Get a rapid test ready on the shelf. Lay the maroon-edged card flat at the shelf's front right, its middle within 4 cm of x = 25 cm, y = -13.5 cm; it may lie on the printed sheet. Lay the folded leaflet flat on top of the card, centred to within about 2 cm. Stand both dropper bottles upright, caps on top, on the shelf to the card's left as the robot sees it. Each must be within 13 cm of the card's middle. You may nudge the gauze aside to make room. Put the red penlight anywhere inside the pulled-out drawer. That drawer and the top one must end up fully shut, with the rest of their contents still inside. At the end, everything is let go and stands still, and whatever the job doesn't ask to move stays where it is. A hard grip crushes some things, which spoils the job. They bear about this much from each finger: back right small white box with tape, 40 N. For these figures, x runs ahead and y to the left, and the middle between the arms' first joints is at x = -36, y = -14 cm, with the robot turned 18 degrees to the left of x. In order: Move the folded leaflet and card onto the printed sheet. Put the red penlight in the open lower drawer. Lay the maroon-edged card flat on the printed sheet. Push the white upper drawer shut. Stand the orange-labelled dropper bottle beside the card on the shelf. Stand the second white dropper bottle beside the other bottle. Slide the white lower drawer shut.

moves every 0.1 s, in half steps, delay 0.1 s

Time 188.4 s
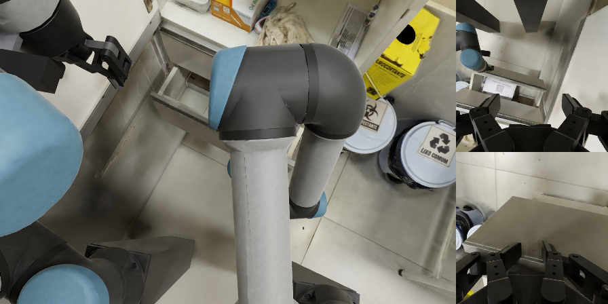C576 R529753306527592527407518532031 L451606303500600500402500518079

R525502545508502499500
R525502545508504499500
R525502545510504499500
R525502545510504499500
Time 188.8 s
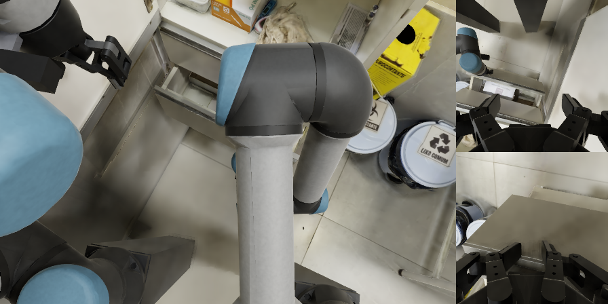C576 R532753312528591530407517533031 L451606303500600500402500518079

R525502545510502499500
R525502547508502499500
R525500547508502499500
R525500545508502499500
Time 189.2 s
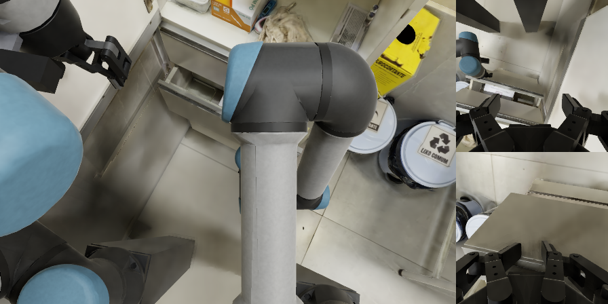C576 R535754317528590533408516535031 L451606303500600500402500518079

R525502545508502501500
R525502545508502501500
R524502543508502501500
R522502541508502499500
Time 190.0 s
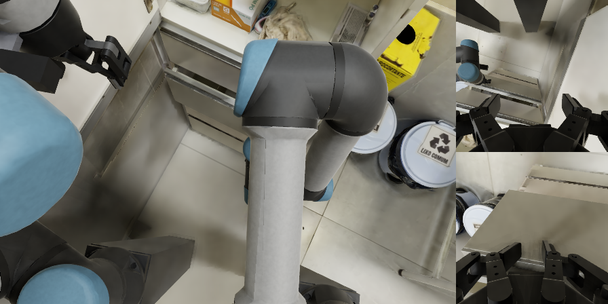C576 R540754327529588538408514537031 L451606303500600500402500518079

R514500528
R514500524
R511500523504502499500
R511500521
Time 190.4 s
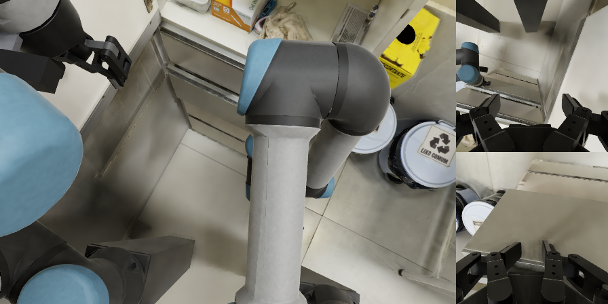C576 R542754330529587539408514538031 L451606303500600500402500518079

R510500517
R508500513
R508496515
R511492519
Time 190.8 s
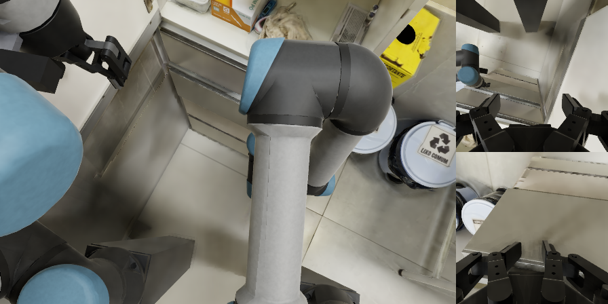C576 R543754332529587540409513538031 L451606303500600500402500518079

R511488519
R511486521
R511484521
R509484519
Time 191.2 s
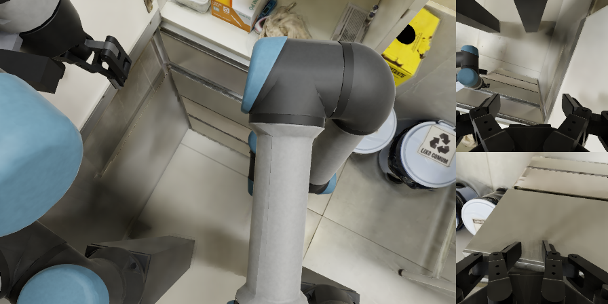C576 R544754333529587540409513538030 L451606303500600500402500518079

R507486517
R506488513
R504490512
R503490510
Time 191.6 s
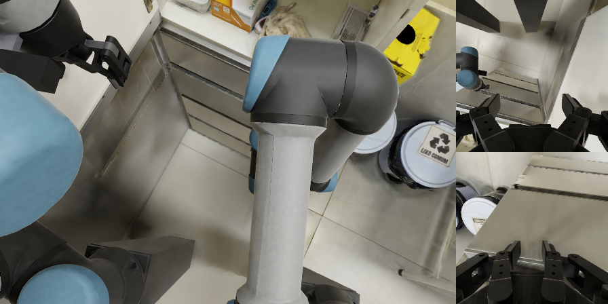C576 R544754335529587540409513538030 L451606303500600500402500518079

R503490508
R503492508
R503492508
R503492508
R489470479
R475450453
R461430429
R450418408
R459434425
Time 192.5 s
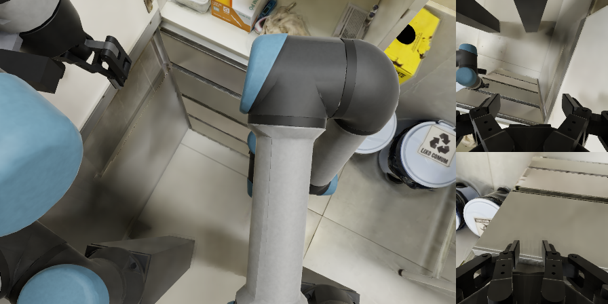C576 R543750332529587540409513538030 L451606303500600500402500518079

R472452445
R483470468
R492484483
R495490493
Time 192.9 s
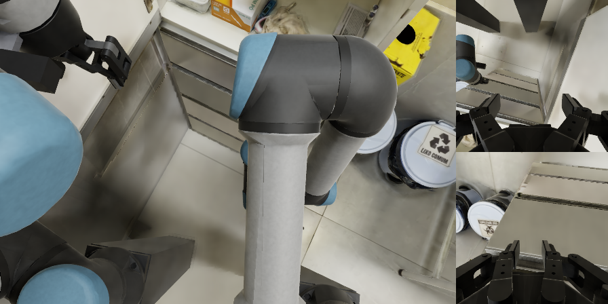C576 R538743323530587540409513538030 L451606303500600500402500518079

R497494496
R498496498
hold
hold
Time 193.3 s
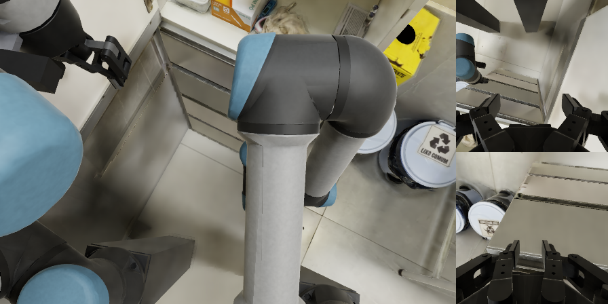C576 R538742322530587540409513539030 L451606303500600500402500518079

hold
hold
hold
hold
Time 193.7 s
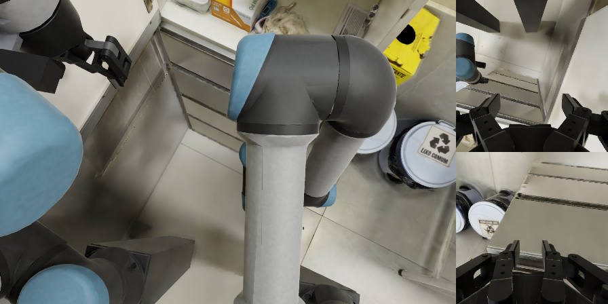C576 R538742322530587540409513539030 L451606303500600500402500518079

hold
hold
hold
hold
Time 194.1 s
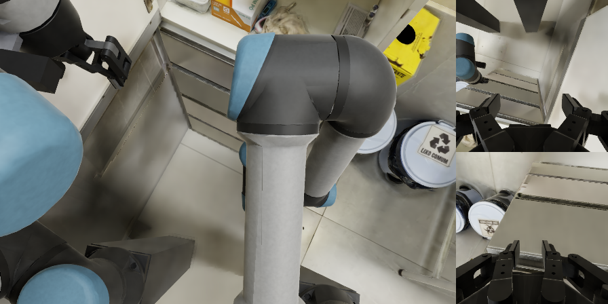C576 R538742322530587540409513539030 L451606303500600500402500518079

hold
hold
hold
hold
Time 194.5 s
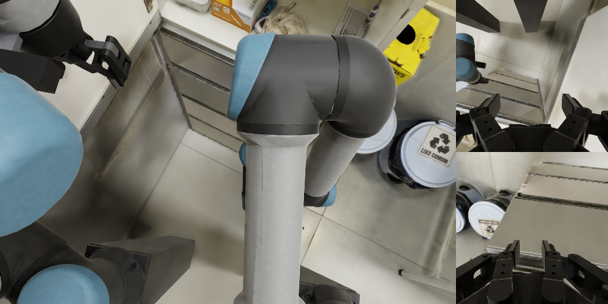C576 R538742323530586540409513539030 L451606303500600500402500518079

done
